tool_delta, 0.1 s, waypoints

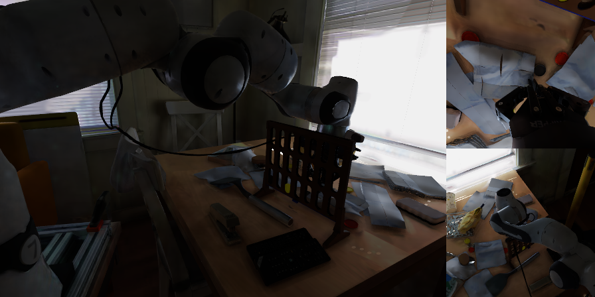R 307 373 718, -10 100 1, -71 -8 70, 9. Camera 392, 0 31 95, 100 0 0

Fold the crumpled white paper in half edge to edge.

R497497439500495511491
